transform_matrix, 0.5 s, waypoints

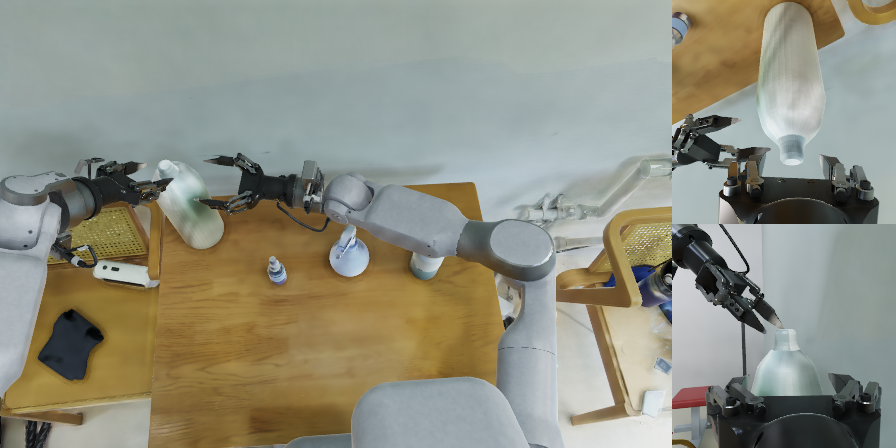R 587 289 261, 19 98 3, 98 -19 0, 87. L 577 362 317, 62 -40 -68, 56 83 2, 60. Camera 51 58 1198, 41 -3 -91, -7 -100 0
right matrix: -0.003 0.982 0.188 0.587 -0.027 -0.188 0.982 0.289 1.000 -0.002 0.027 0.261; gripper: 0.087
left matrix: -0.555 0.557 0.619 0.577 0.393 0.830 -0.395 0.362 -0.734 0.024 -0.679 0.317; gripper: 0.060

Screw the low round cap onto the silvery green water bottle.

right matrix: -0.009 0.983 0.183 0.572 -0.033 -0.183 0.983 0.218 0.999 0.003 0.034 0.299
left matrix: -0.553 0.554 0.622 0.540 0.392 0.832 -0.393 0.386 -0.736 0.026 -0.677 0.394
